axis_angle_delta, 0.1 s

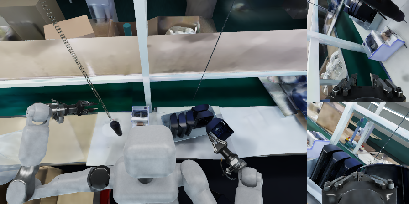R 226 -375 260, 86 42 -28, 51 -71 48, 2. L 412 309 335, 41 -72 -57, -52 32 -79, 31. Camera -91 -48 1183, 52 0 -85, -4 -100 -2

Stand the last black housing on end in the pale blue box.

right position: 2.7 0.9 3.1; rotation: 0.85 -0.39 -0.35 16.9; gripper: 0.0
left position: 0.0 0.0 0.0; rotation: 0.13 0.41 0.90 0.1; gripper: 3.0
